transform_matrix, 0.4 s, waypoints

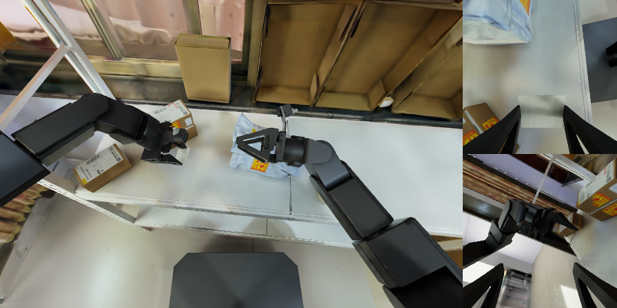R 478 -3 247, 18 98 0, 42 -7 -91, 77. L 504 165 148, 1 -52 -85, -98 17 -11, 47. Base. Camera 218 24 651, 50 0 -87, -1 -100 0
right matrix: 0.892 0.417 0.176 0.478 -0.160 -0.074 0.984 -0.003 0.423 -0.906 0.000 0.247; gripper: 0.077
left matrix: -0.203 -0.979 0.011 0.504 -0.837 0.167 -0.522 0.165 0.509 -0.115 -0.853 0.148; gripper: 0.047
base: 0.000 0.000 0.000

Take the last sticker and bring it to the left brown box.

right matrix: 0.891 0.418 0.176 0.478 -0.160 -0.074 0.984 -0.003 0.424 -0.906 0.001 0.247
left matrix: -0.309 -0.950 -0.040 0.495 -0.544 0.211 -0.812 0.143 0.780 -0.229 -0.582 0.196; gripper: 0.044
base: 0.000 0.000 -0.001
